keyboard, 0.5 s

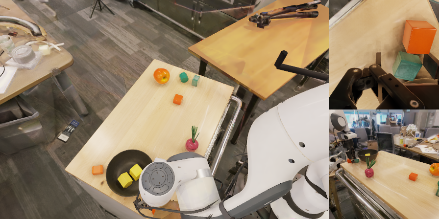R -31 795 192, -4 99 12, -89 2 -46, 65. Camera 815, 0 81 58, 100 0 0

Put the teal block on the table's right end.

> x39
